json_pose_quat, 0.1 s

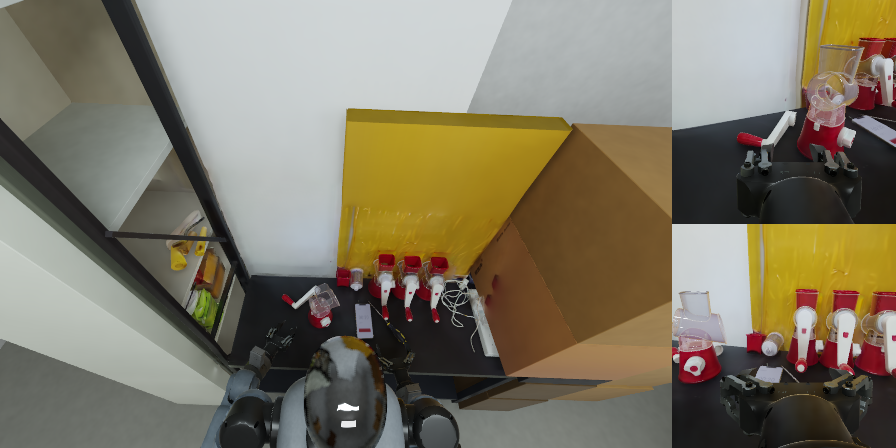R 296 -211 136, 95 15 -27, 16 -99 3, 103. L 360 192 106, 83 -38 -41, -40 -91 2, 53. Camera -62 30 1275, 64 -2 -77, 1 -100 3
{"right": {"position": [0.296, -0.211, 0.136], "rotation": [0.040, -0.792, -0.074, -0.604], "gripper": 0.103}, "left": {"position": [0.360, 0.192, 0.106], "rotation": [0.121, 0.823, -0.168, 0.528], "gripper": 0.053}}

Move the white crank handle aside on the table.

{"left": {"position": [0.412, 0.195, 0.090], "rotation": [0.143, 0.831, -0.248, 0.477], "gripper": 0.051}}
